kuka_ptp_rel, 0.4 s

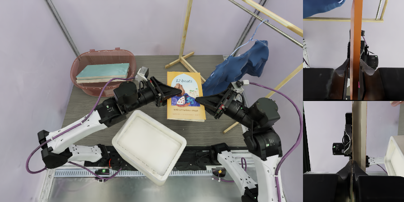R joints 12 33 68 -35 -39 91, 121 -141 447, 63 77 -1, -2 0 -100, 2. L joints -62 68 74 -7 1 -89, 159 -65 441, 46 -89 -2, 1 -2 100, 14. Camera -171 22 956, 49 1 -87, -1 -100 -2

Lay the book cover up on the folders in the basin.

R: PTP_REL {A1 -0.02, A2 -0.21, A3 -0.37, A4 0.57, A5 0.05, A6 -0.17}
R: GRIP(17.0)
L: PTP_REL {A1 6.96, A2 -7.62, A3 -3.85, A4 -5.06, A5 5.90, A6 -0.04}
L: GRIP(0.0)
